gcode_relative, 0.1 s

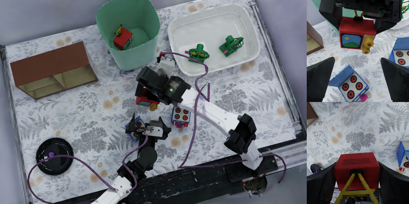R 368 16 178, 43 11 -89, -42 -85 -31, 77. L 280 49 185, 93 -34 -15, -36 -91 -18, 92. Camera 57 88 1387, 22 -6 -97, -27 -96 0

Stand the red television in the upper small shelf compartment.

T1 G91 G1 X0.0 Y0.0 Z0.0 A0.0 B0.0 C0.0 S36.6
T2 G91 G1 X1.9 Y-0.5 Z-2.1 A1.4 B-0.6 C-0.1 S91.8
